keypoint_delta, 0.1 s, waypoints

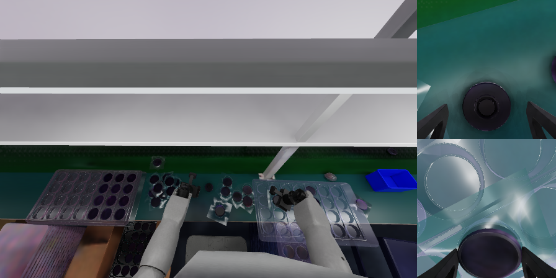R 428 973 198, -17 98 14, 52 -3 85, 62. L -114 976 276, 11 91 40, 96 0 -28, 79. Base. Camera 1012, 0 83 56, 100 1 0

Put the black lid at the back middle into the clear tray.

R484500516544502478519508464 L500500500496500501504500498 B500500500
